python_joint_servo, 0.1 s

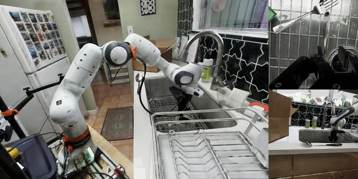R joints -23 41 -6 -89 8 118 8, 576 -283 131, -18 17 -97, 65 76 1, 35. Camera -119 -630 707, 60 67 -44, 70 -70 -12
arm.servo_j([-0.401, 0.724, -0.096, -1.550, 0.145, 2.054, 0.132])
arm.gripper.move(0.035)

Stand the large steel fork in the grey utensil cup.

arm.servo_j([-0.387, 0.763, -0.100, -1.503, 0.140, 2.040, 0.164])
